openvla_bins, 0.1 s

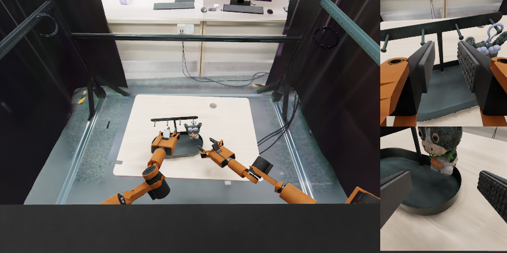R 74 87 960, -51 -36 78, 83 -46 33, 72. L -86 18 864, 12 -39 91, 99 11 -8, 26. Base. Camera 933, -1 -58 -82

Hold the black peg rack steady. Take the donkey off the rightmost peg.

126 128 130 128 128 128 254 123 128 129 129 127 127 90 128 128 128
